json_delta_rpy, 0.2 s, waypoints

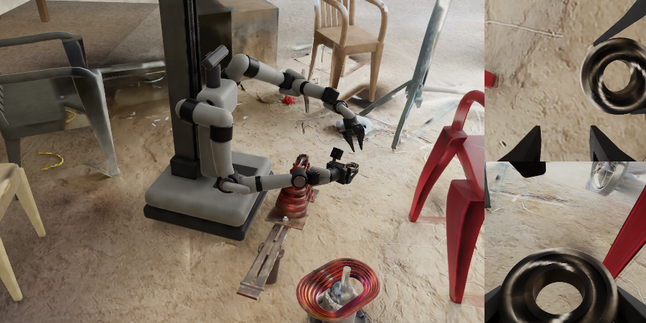R 615 52 338, 59 80 -13, 80 -57 18, 63. L 626 107 410, 40 -29 -87, -86 -44 -25, 29. Base. Camera 673 -1472 1372, -27 78 -56, 94 33 0

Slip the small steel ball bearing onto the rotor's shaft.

{"right": {"position": {"x": 3.0, "y": -20.9, "z": 9.1}, "rotation": {"roll": 0.6, "pitch": -1.0, "yaw": -2.4}, "grip": 0.25}, "left": {"position": {"x": -10.9, "y": 14.2, "z": 14.6}, "rotation": {"roll": -1.0, "pitch": 0.0, "yaw": -2.1}, "grip": 0.27}}
